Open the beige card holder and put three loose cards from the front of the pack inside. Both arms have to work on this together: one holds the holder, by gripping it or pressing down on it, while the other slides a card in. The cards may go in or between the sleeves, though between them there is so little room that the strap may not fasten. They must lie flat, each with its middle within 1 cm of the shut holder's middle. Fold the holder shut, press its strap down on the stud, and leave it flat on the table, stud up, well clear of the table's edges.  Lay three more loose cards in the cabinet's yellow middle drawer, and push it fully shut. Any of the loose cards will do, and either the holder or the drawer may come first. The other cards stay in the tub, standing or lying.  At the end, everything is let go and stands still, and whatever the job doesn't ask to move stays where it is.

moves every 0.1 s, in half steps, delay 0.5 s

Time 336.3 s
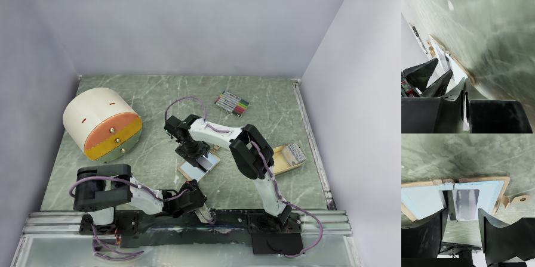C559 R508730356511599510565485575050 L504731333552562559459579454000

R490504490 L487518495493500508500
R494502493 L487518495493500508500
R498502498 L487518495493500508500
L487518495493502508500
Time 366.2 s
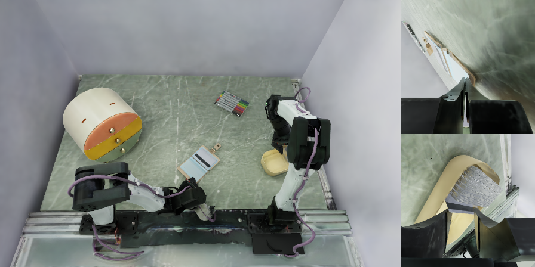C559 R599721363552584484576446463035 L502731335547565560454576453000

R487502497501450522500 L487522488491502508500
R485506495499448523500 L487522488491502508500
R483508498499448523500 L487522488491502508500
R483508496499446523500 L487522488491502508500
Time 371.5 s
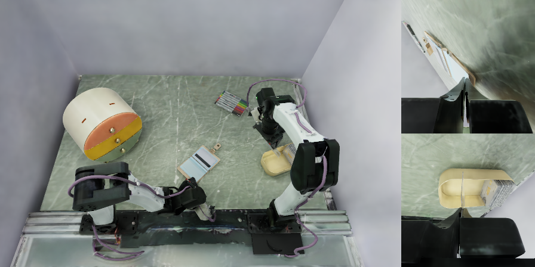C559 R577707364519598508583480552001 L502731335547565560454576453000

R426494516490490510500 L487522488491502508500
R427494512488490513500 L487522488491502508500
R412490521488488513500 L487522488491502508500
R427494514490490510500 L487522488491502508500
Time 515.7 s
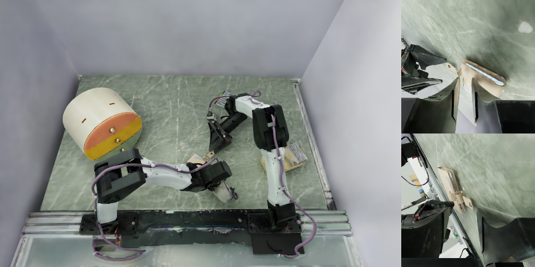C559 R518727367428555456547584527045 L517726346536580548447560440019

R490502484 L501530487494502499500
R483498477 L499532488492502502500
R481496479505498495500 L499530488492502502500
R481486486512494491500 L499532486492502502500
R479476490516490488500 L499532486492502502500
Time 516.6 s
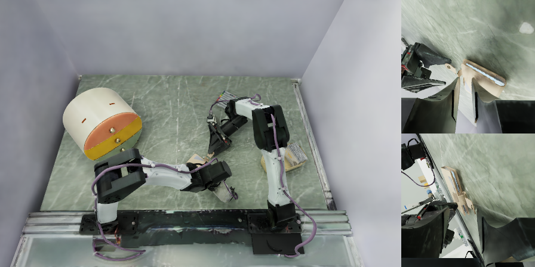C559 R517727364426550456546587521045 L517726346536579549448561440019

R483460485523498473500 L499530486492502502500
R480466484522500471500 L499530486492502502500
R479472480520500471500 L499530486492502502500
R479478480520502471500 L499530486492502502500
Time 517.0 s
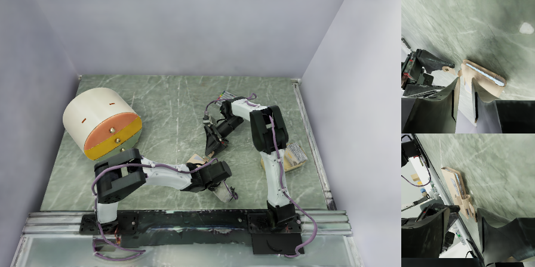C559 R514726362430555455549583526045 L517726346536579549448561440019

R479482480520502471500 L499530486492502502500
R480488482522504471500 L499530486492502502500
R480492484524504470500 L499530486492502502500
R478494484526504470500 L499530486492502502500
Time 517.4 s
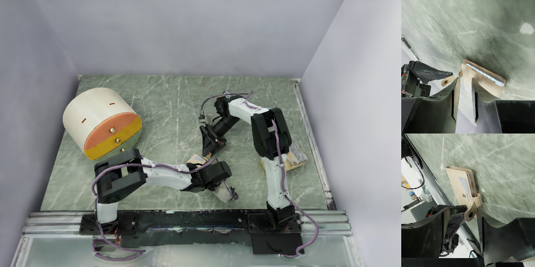C559 R511722359437566458556575534045 L517726347536579549448561440019

R478496482522504471500 L499530486492502502500
R475496481519504473500 L499530486492502502500
R477496478516504478500 L499530486492502502500
R482494481511504485500 L499530486492502502500
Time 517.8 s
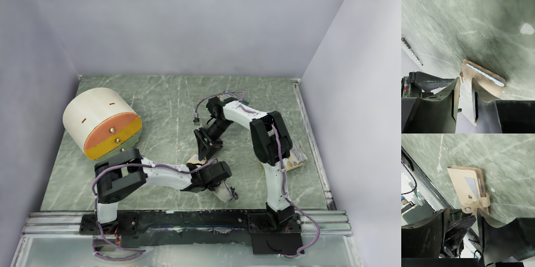C559 R509722355445574461563568538045 L517726347536579549448561440019

R484494485513504485500 L499530486492502502500
R482498483513504483500 L499530486492502502500
R482500481514502481500 L499528486492502502500
R482502481514502481500 L499528486492502502500
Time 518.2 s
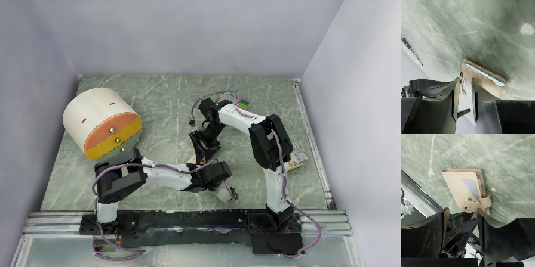C559 R507723353457585469572553545046 L517726347536579549448561440019

R482500481511502485500 L499528486492502502500
R484498483506502490500 L499528486492502502500
R484496485503502495500 L499528486492502502500
R484494485 L499528486492502502500
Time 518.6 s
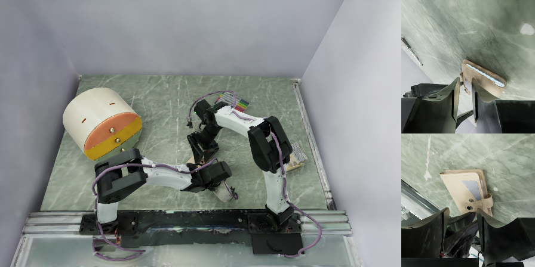C559 R506724352463589474576546546046 L517726347536579549448561440019

R484494485 L499528486492502502500
R484494485 L499528486492502502500
R486494485 L499528486492502502500
R487494486 L499528486492502502500
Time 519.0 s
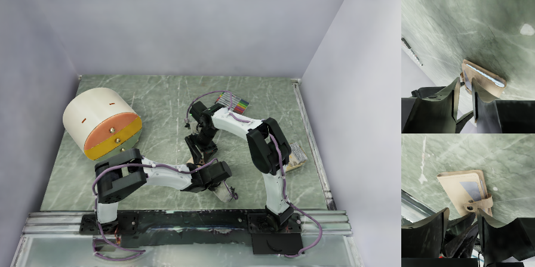C559 R506725352468592478579538548046 L517726347536579549448561440019

R487494488 L499528486492502502500
R489494488 L499528486492502502500
R490494490 L499528486492502502500
R490494490 L499528486492502502500
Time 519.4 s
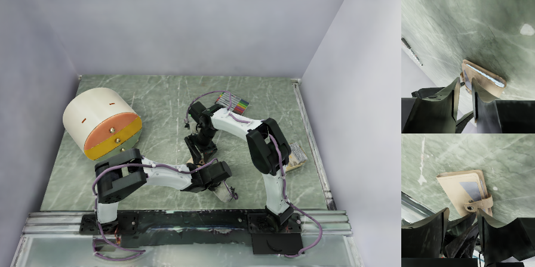C559 R505725352470593480580536548046 L517726347536579549448561440019

R492494491 L499528486492502502500
R492496493 L499528486492502502500
R495496495 L499528486492502502500
R495496497 L499528486492502502500
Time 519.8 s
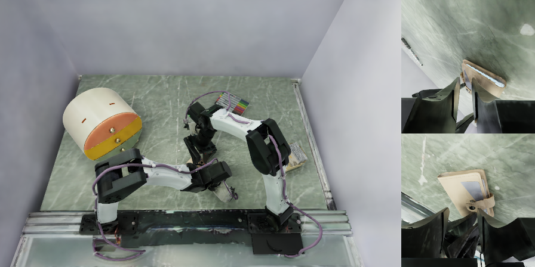C559 R505725351470593480580536548046 L517726347536579549448561440019

R495496497 L499528486492502502500
L499528486492502502500
L499528486492502502500
L499528486492502502500
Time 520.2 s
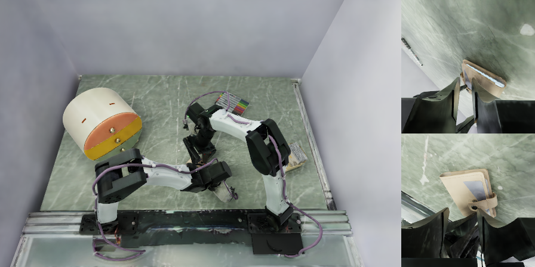C559 R504724350470593480580536548046 L517726347536579549448561440019

L499528486492502502500
L499528486492502502500
R501500504 L499528486492502502500
R501500504 L499528486492502502500
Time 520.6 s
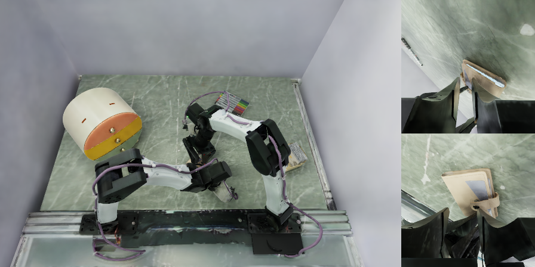C559 R504724350470593479580537548046 L517726347536579549448561440019

R501486504502500500534 L499528486492502502500
R501474504502500500534 L499528486492502502500
R510474510507494492524 L499528486492502502500
R524480526513492485500 L499528486492502502500
R526486535522484477500 L499528486492502502500
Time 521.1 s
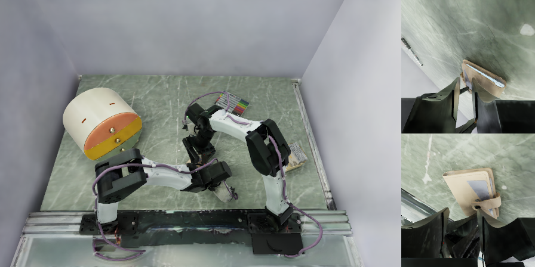C559 R504724349469593479580537548046 L517726347536579549448561440019

R529498541531474471500 L497528486492502502500
R532510542533468464500 L499528486492502502500
R538524543534466460500 L499528486492502502500
R543528546533466456500 L499528486492502502500
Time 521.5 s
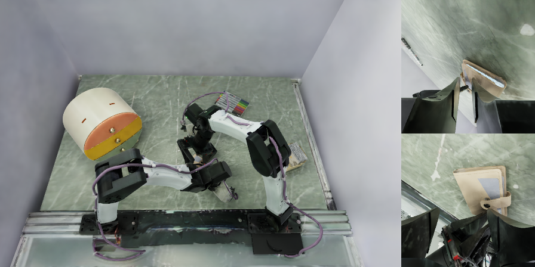C559 R502722347467591476578541547079 L517726347536579549448561440019

R545528548535468456500 L499528486492502502500
R541516548529476465500 L499528486492502502500
R536508545525484474500 L499528486492502502500
R532502544518492480500 L499528486492502502500
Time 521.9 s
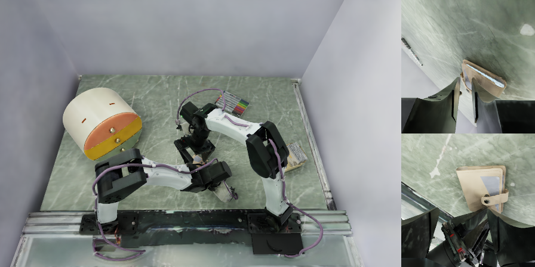C559 R501720348474595481574532559079 L517726347536579549448561440019

R528502543517496484500 L499528486492502502500
R525508540513496485500 L499528486492502502500
R523518538514498487500 L499528486492502502500
R522526534512498487500 L499528486492502502500
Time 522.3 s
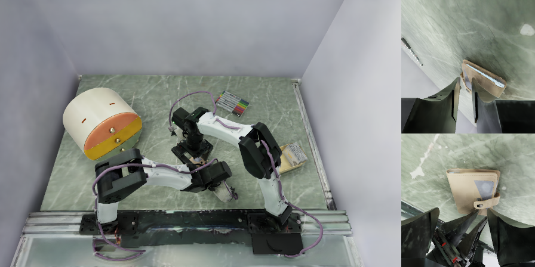C559 R503723348488598487568518571079 L517726347536579549448561440019

R521532530510500490500 L499528486492502502500
R522534526510500490500 L499528486492502502500
R523538524508500488500 L499528486492502502500
R523532522508500488500 L499528486492502502500
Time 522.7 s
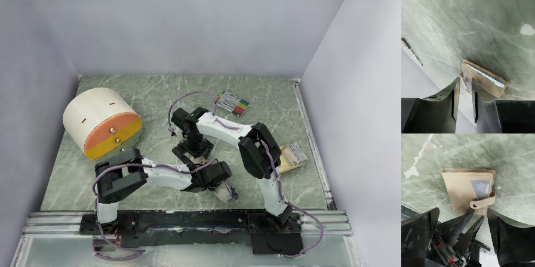C559 R504724350491599489567514573079 L517726347536579549448561440019

R523532524508500488500 L499528486492502502500
R525532521508500490500 L499528486492502502500
R525534521508500488500 L497528486492502502500
R525538521508500488500 L499528486492502502500
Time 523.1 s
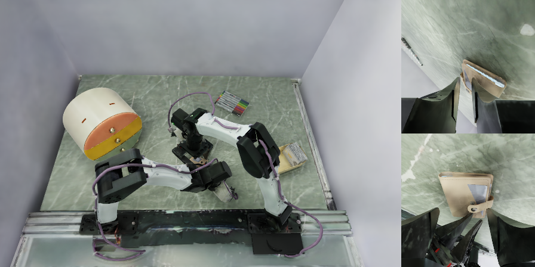C559 R504726350492599490566513574079 L517726347536579549448561440019

R527544521508500488500 L499528486492502502500
R527544521508500488500 L499528486492502502500
R527544521508500488500 L499528486492502502500
R527544519508500488500 L499528486492502502500
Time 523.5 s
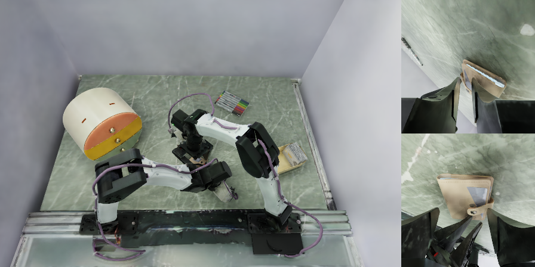C559 R504727350492599490566513574079 L517726347536579549448561440019

R527544521508500488500 L499528486492502502500
R527544521508500488500 L497528486492502502500
R527544521507500486500 L497528486492502502500
R527544519507500486500 L499528486492502502500
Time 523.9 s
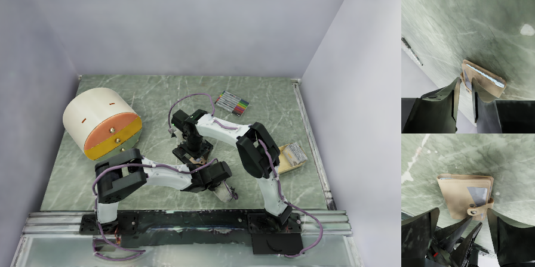C559 R504727350491599490566513574079 L517726347536579549448561440019

R527544519505500487500 L499528486492502502500
R527544521505500487500 L499528486492502502500
R527544521507500486500 L499528486492502502500
R527544521507500486500 L499528486492502502500
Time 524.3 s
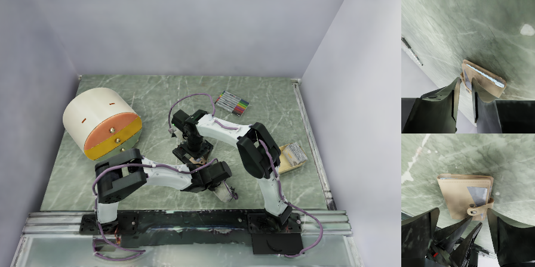C559 R504727350491599491566513574079 L517726347536579549448561440019

R527544521507500486500 L497528486492502502500
R527544521505500487500 L497528486492502502500
R527544521505500487500 L499528486492502502500
R500500500500500500500 L499528486492502502500
L499528486492502502500
R503502503 L497528486492502502500
R505502505 L499528486492502502500
R507490505 L499528486492502502500
R510480506 L499528486492502502500
R515476513 L497528486492502502500
R519474522 L497528486492502502500
R525476531 L497528486492502502500
R529478541 L497528486492502502500
R531482549506502499500 L499528486492502502500
R531488547508500498500 L499528486492502502500
R523496538508500498500 L497528486492502502500
R519508531505498497500 L499528486492502502500
R513506524505498497500 L497528486492502502500
R515506521505500497500 L499528486492502502500
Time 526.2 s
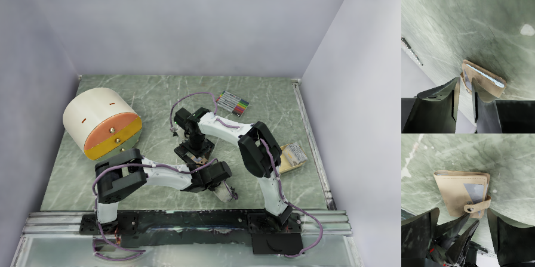C559 R506726351490599489566515574079 L517726347536579549448561440019

R515516521505500495500 L499528486492502502500
R517524523505502495500 L497528486492502502500
R520526526505502495500 L499528486492502502500
R524528527503502495500 L497528486492502502500
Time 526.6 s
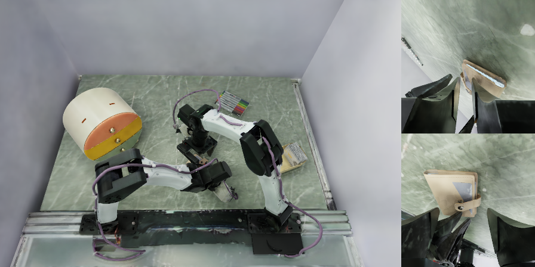C559 R508725354490599489566515574079 L517726347536579549448561440019

R529526529503502493500 L497528486492502502500
R531522528503500493500 L499528486492502502500
R530512526503500493500 L499528486492502502500
R528504527503500493500 L499528486492502502500
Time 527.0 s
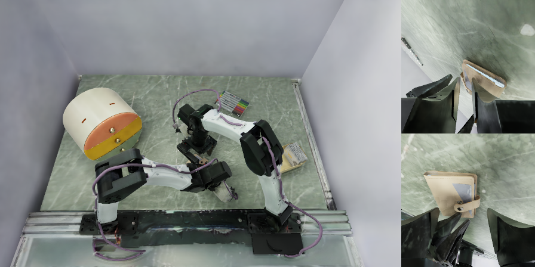C559 R508726355489599490565515574079 L517726347536579549448561440019

R529496529503500493500 L497528486492502502500
R529490529503500493500 L497528486492502502500
R530484533503500493500 L499528486492502502500
R528478537503500493500 L499528486492502502500
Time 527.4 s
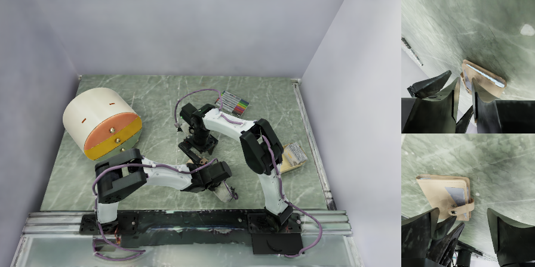C559 R509727357488599490566515574079 L517726347536579549448561440019

R531480540503500493500 L497528486492502502500
R536486541503500493500 L497528486492502502500
R541494540502500491500 L497528486492502502500
R544500542500500492500 L497528486492502502500
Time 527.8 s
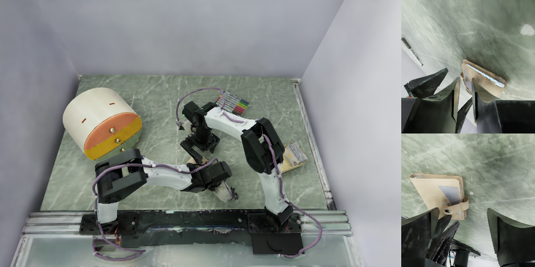C559 R511727359488599490566515574079 L517726347536579549448561440019

R542506544503500493500 L499528486492502502500
R540510545503498493500 L497528486492502502500
R537514541503498493500 L497528486492502502500
R533518540503498493500 L497528486492502502500
